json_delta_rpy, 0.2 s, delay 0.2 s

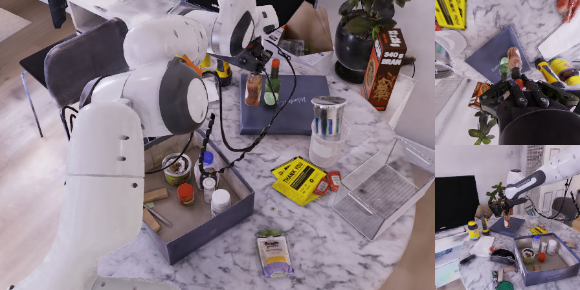R 858 31 225, 37 -10 -92, 24 97 -1, 26. Camera -121 -228 1039, 60 23 -76, 36 -93 0

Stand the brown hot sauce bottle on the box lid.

{"arm": {"position": {"x": -0.4, "y": 0.0, "z": -3.9}, "rotation": {"roll": 0.0, "pitch": 0.0, "yaw": -0.2}, "grip": 0.00}}
